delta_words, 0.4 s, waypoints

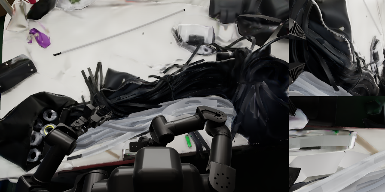R -9 1154 164, -36 93 -2, -12 -3 99, 87. L -207 1027 374, 52 57 64, 77 0 -63, 46. Camera 1207, 1 91 42, 100 -1 0

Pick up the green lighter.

R right 40 up 75 away 12 tipnear 3 ccw 8 tipleft 8 close 1 L right 0 tipaway 0 close 1
